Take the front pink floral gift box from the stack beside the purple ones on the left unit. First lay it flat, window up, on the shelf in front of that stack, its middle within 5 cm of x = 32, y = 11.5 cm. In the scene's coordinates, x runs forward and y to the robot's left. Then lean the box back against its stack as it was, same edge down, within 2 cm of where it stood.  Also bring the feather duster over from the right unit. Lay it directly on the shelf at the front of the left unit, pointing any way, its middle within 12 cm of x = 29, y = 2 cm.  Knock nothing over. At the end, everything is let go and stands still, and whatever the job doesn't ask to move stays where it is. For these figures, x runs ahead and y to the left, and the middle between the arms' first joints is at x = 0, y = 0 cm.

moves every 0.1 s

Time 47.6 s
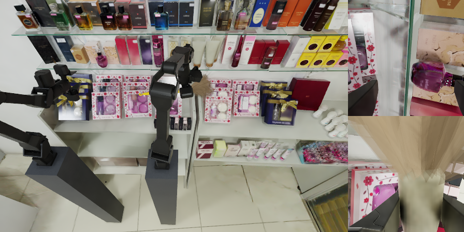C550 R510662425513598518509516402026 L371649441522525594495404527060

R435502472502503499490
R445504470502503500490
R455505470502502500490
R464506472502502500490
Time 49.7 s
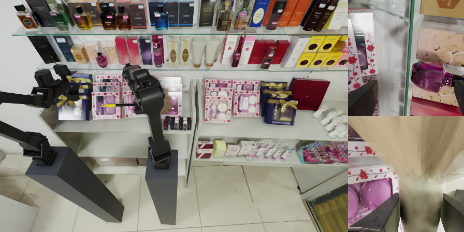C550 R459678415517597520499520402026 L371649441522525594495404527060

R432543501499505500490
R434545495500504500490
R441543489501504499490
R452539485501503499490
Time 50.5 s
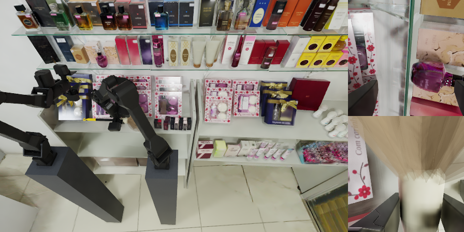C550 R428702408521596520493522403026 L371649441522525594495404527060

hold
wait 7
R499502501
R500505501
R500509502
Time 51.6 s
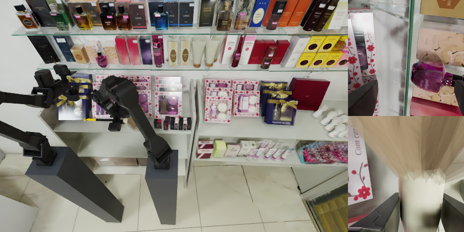C550 R427704409521596520493522403026 L371649441522525594495404527060

R500512502
R500513503
R501513503
R500513503
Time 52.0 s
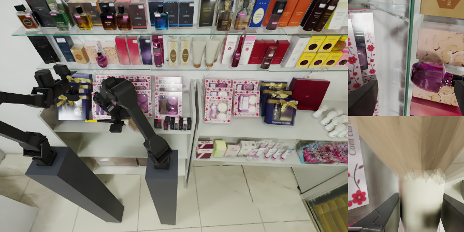C550 R428709410521596520493522403026 L371649441522525594495404527060

R501513502
R501513502
R500514502
R501514502
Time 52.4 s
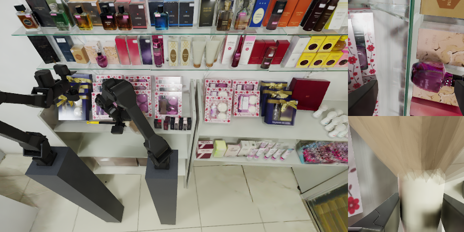C550 R428714411521596520493522403026 L371649441522525594495404527060

R501513502
R500513502
R500513502
R500512503
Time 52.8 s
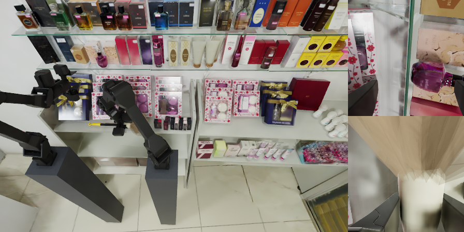C550 R428719412521596520493522403026 L371649441522525594495404527060

R500511503
R500510502
R499508501
R500506501
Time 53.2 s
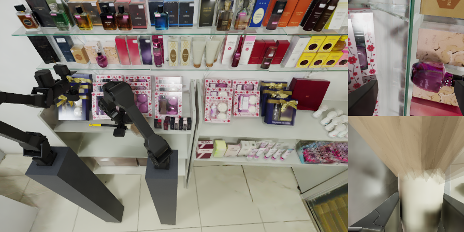C550 R428722412521596520493522403026 L371649441522525594495404527060

R501505500
R501503500
R501502499
R501502499500501500529
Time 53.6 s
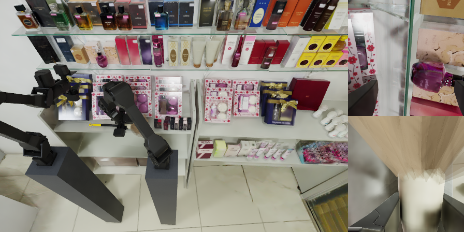C550 R428723413521596521493523403026 L371649441522525594495404527060

R501502499500501500529
R500502499500500500527
R500501499500500500506
R500501498
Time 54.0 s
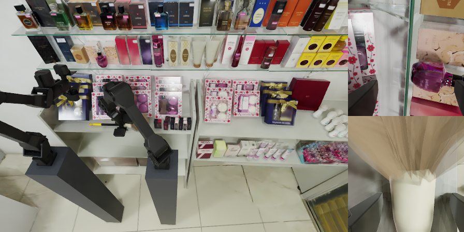C550 R428723414521595522492524403054 L371649441522525594495404527060

hold
hold
R500498499
R500496498
R498491497
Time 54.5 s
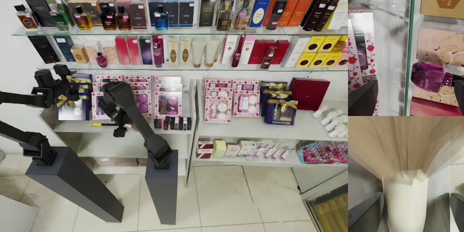C550 R428723412521596520493522403053 L371649441522525594495404527060

R497486499
R497484500
R497484499
R496484499
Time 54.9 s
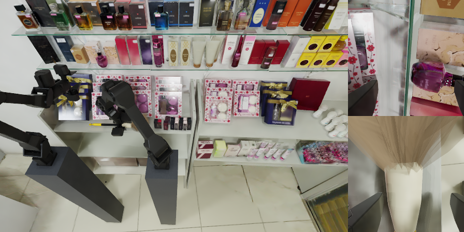C550 R427717410521596519493521403053 L371649441522525594495404527060

R496484499
R497484500
R497485499
R497485498
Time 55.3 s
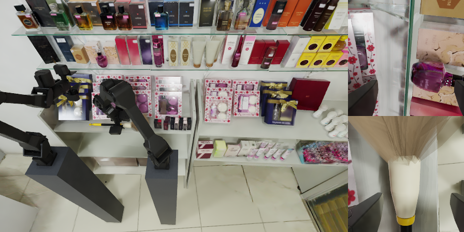C550 R426712409521596520493522403053 L371649441522525594495404527060

R497484499
R498487500
R498490500
R499494501
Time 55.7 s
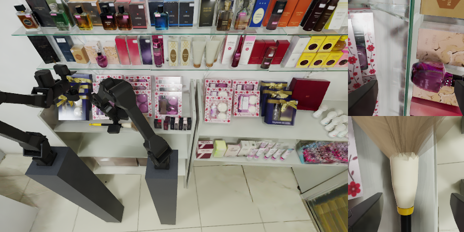C550 R425708408521596520493522403053 L371649441522525594495404527060

R499497502
R499498502
R499497503
R500498503
R499498503
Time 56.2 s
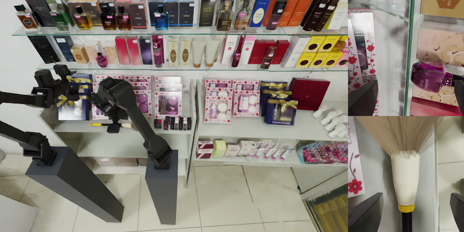C550 R424708409521596520493522403053 L371649441522525594495404527060

hold
hold
hold
hold
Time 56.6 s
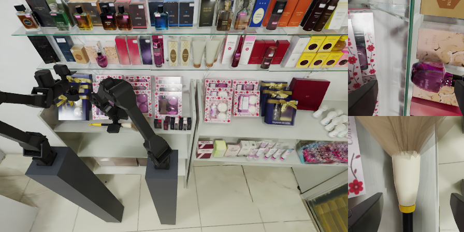C550 R425708409521596520493522403053 L371649441522525594495404527060

hold
hold
hold
hold
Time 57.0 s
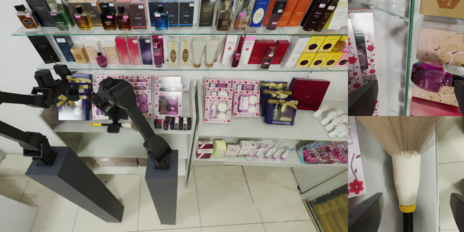C550 R425708409521596520493522403053 L371649441522525594495404527060

hold
hold
hold
hold
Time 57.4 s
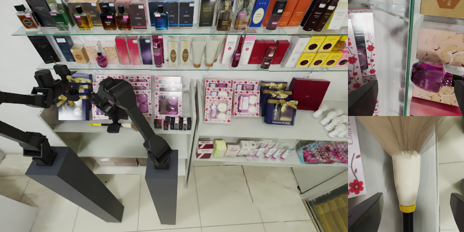C550 R425708409521596520493522403053 L371649441522525594495404527060

done
